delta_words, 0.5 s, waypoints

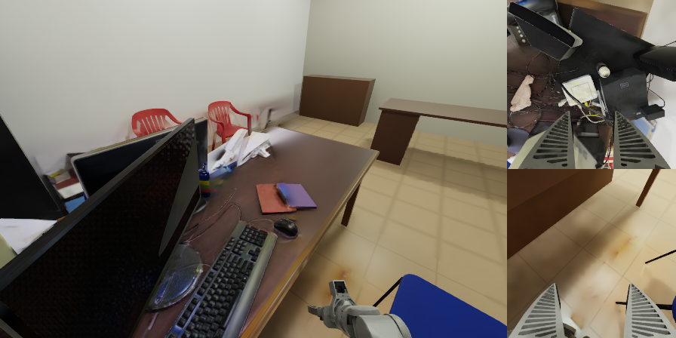R 272 843 401, 3 85 52, 100 -3 -1, 119. L -589 334 -27, -27 96 10, -51 -5 -86, 71. Base. Camera 670, 0 50 86, 100 0 0

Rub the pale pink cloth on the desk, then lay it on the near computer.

R right 0 L left 27 down 87 away 119 tipnear 8 cw 17 tipright 2 open 1 B500500500
